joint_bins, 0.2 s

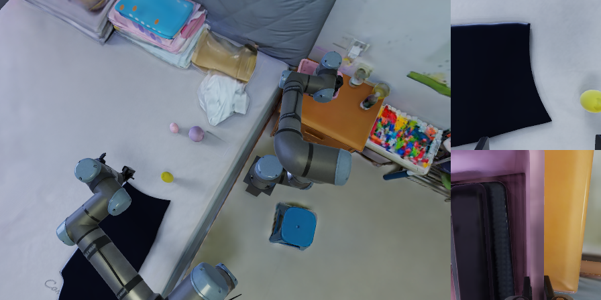R joints -164 -84 -118 -62 89 100, -13 -805 185, 1 -10 -99, -9 99 -10, 12. L joints -107 -99 -81 -92 90 -10, 487 51 313, -4 1 -100, -12 -99 0, 87. Camera 46 -6 1445, 13 -24 -96, -88 -48 0

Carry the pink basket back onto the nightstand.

127 127 129 127 129 127 0 128 128 128 128 128 128 255
